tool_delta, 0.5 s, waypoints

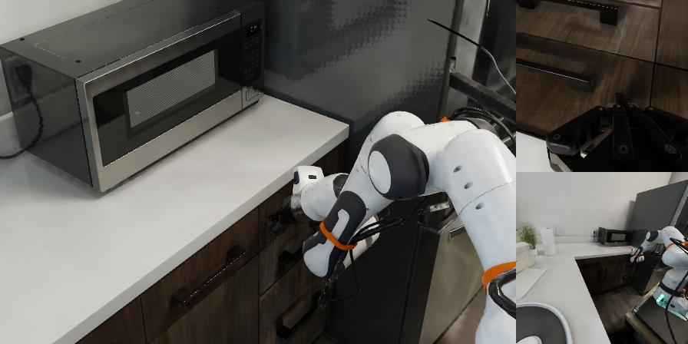R 41 1015 1313, -41 68 61, -61 29 -74, 0. Camera 909, 0 56 83, 100 0 0

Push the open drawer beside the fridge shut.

R496500504500500499501
